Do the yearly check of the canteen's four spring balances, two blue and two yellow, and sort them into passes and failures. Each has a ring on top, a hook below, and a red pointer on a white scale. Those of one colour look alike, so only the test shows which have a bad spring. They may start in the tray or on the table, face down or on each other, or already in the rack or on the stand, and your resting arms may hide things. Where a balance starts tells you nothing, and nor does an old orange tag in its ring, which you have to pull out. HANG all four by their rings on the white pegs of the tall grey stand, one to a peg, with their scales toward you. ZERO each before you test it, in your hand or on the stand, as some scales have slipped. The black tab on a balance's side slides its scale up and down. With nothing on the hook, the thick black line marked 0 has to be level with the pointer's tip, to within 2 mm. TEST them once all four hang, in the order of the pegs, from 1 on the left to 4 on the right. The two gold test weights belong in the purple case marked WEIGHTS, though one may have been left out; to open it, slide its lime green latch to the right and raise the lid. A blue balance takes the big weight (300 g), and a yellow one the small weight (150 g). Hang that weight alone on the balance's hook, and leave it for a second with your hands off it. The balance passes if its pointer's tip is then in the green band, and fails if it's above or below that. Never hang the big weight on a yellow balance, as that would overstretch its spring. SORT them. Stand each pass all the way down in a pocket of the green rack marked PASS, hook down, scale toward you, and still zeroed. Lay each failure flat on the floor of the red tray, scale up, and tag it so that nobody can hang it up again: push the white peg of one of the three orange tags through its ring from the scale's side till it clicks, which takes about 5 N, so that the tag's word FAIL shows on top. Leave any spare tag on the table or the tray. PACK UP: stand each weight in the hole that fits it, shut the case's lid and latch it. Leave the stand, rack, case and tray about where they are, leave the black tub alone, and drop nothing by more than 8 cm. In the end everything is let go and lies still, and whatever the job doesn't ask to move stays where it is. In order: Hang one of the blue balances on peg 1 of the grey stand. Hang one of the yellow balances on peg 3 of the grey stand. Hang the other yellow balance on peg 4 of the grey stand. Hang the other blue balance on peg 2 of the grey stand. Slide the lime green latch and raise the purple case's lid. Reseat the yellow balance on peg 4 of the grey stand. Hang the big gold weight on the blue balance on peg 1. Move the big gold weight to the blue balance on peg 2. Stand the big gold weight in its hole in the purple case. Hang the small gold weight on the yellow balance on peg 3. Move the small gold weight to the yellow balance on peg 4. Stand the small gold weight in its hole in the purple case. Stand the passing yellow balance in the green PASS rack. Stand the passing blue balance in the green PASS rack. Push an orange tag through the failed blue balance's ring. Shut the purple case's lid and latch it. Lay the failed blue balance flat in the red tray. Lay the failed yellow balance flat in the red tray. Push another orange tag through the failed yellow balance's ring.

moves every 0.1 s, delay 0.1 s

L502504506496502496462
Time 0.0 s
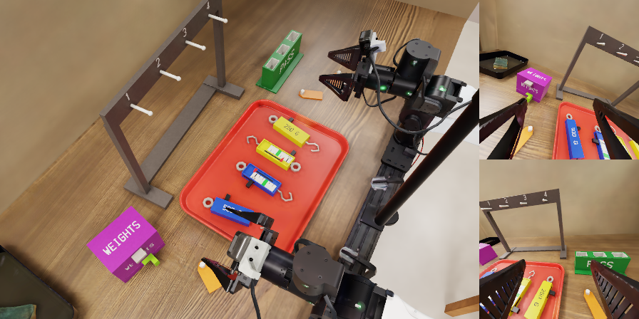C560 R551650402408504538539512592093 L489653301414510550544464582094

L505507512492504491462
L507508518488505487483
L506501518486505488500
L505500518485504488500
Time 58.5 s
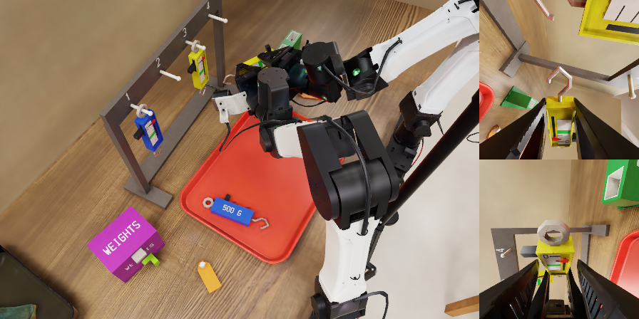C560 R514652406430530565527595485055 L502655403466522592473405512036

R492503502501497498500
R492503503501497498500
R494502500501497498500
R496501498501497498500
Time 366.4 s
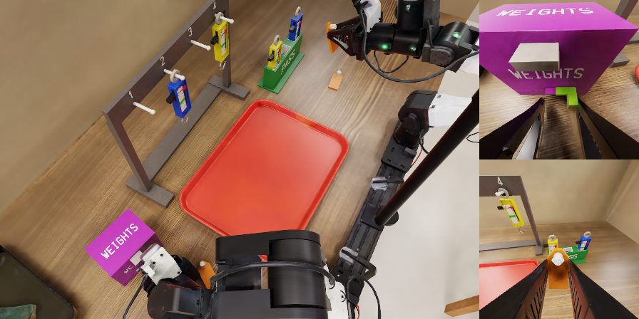C560 R555639418427534559563500578029 L452695298435550557566500575035

L499499499500500500484
L499499499500500500493
L498498498
L498499498
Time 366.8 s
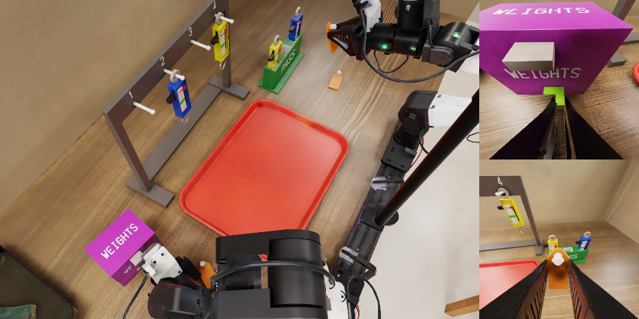C560 R555639418427534559563500578029 L452695299435550557566500575011

L498499499
L498499499500499501528
L499499499500500501528
L499498500500500501514
L499498501
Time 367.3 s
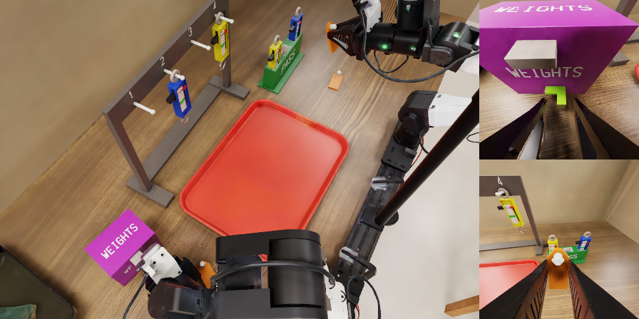C560 R555639418427534559563500578029 L452695298435551556566500575039

L499498501
L499498501
L504493497
L509489493
L512486491
L512485491
L510490496
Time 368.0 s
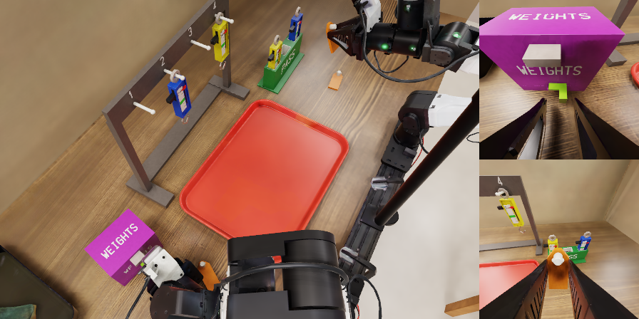C560 R555639418427534559563500578029 L454693296434551555564500577039

L507494499501503501500
L506497501
L505498501
L505497502
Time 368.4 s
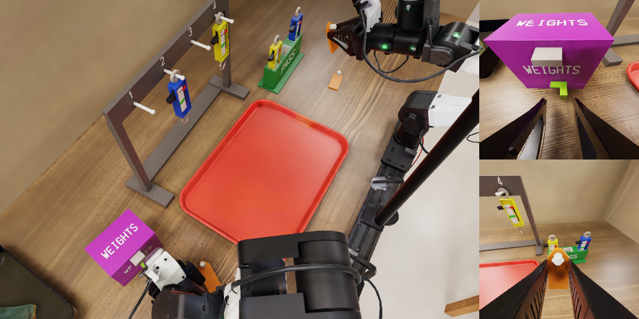C560 R555639418427534559563500578029 L455692295434551555564500576039

L504497501
L504498501
L502499501
hold
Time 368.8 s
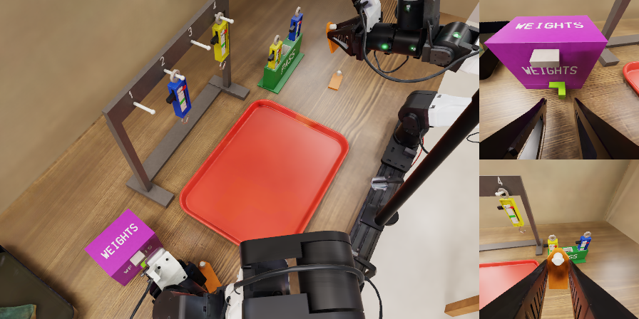C560 R555639418427534559563500578029 L456691295435550557566500575039

hold
hold
hold
L505490499500499500517
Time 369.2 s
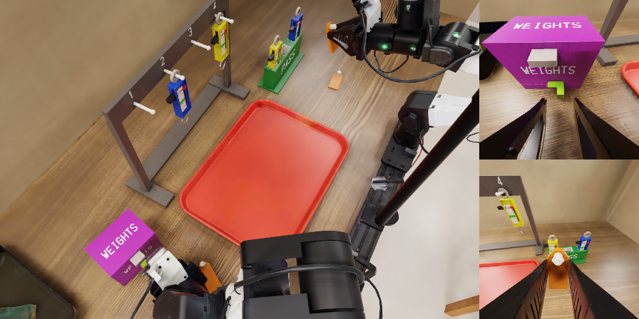C560 R555639418427534559563500578029 L456691295435550557566500575039

L510481498500499501517
L514470513502498505508
L516467529503497507500
L518468543505495506500
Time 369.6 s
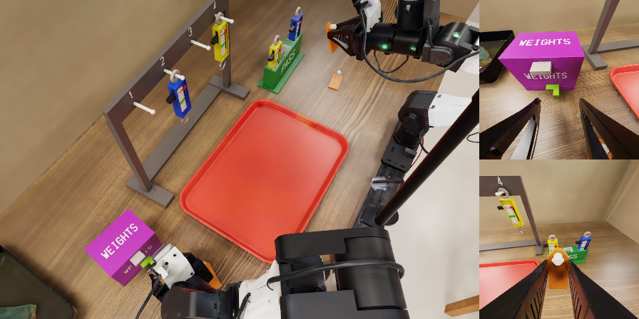C560 R555639418427534559563500578029 L460684297434547558567502575055

L515467547507492505500
L510465545508489505500
L507465543509486505500
L504463541509484506500
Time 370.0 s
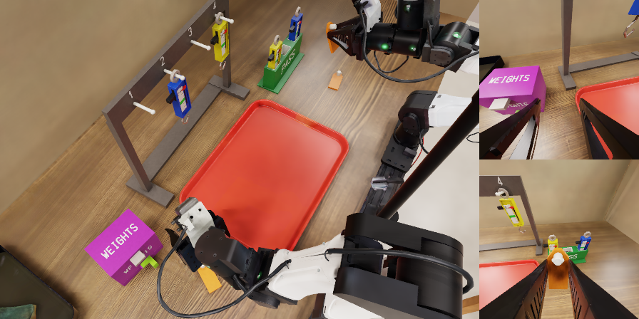C560 R555639418427534559563500578029 L469671317432536564570504572055

L502462539509483506500
L498456539510483508500
L497449541511483509500
L499448542511483509500
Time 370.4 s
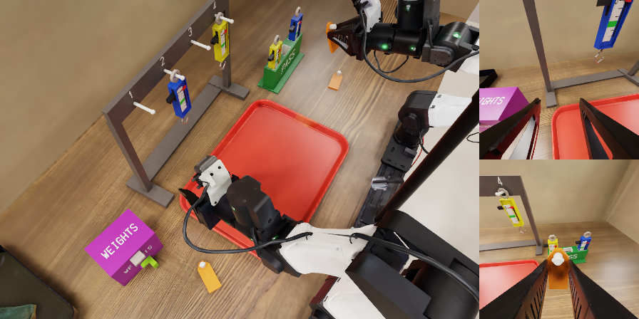C560 R555639418427534559563500578029 L476659337427525563566504575055

L501450542510483509500
L503456542509483508500
L505459542508483508500
L506458541509484508500
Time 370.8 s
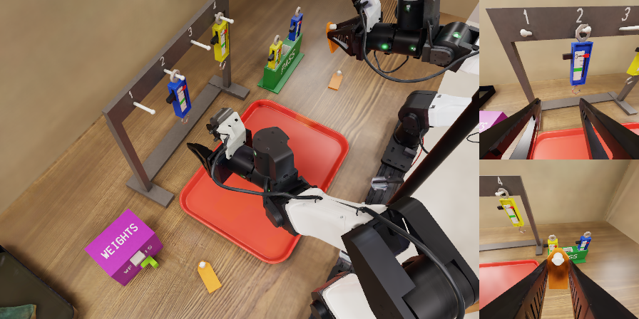C560 R555639418427534559563500578029 L480645352421513560561503579055

L506457540509484508500
L498470525506487505500
L492484511503489503500
L488493503502492501500
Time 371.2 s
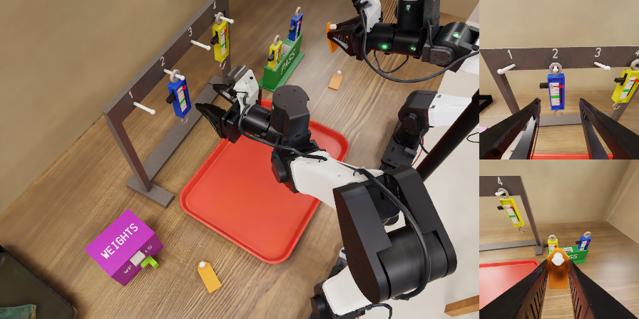C560 R555639418427534559563500578029 L483634365416503554554500584055

L488495505501494501500
L489494506502495501500
L488494505502495501500
L490496504501496501500
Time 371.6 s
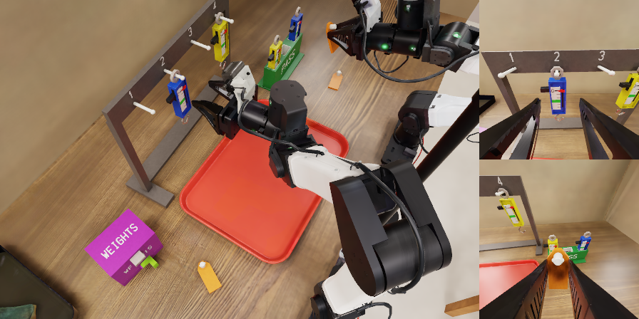C560 R555639418427534559563500578029 L482633366415502552552501585055

L493496503501496501500
L494496503501497501500
L495496503502497500500
L495496503502497500500
